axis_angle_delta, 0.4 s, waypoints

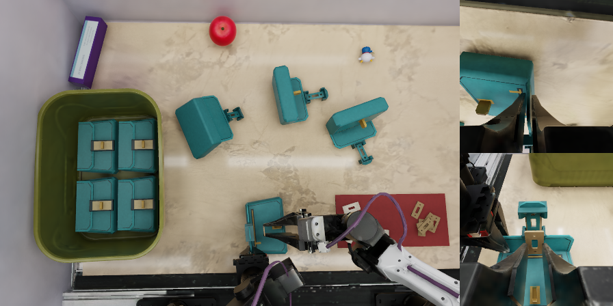R 213 81 124, -6 99 -13, 100 6 -2, 20. L 152 117 64, 7 -8 -99, -7 99 -9, 3. Camera 307 199 870, 12 -4 -99, -1 -100 4

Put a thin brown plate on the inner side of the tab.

right position: -0.1 0.4 0.0; rotation: 0.91 -0.40 0.07 0.4; gripper: 0.0
left position: 0.0 0.0 0.0; gripper: 0.0
